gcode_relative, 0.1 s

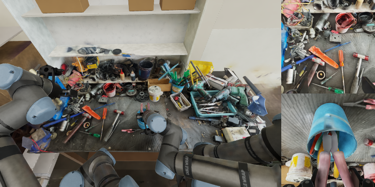R 396 -40 202, 63 15 -76, -18 98 4, 57. L 370 370 421, 47 1 -88, 2 -100 0, 87. Camera -42 -29 923, 65 2 -76, 1 -100 -2

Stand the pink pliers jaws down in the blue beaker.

T1 G91 G1 X-0.2 Y-0.1 Z-7.4 A0.0 B0.0 C0.0 S16.0
T2 G91 G1 X0.0 Y0.0 Z0.0 A0.0 B0.0 C0.0 S87.6
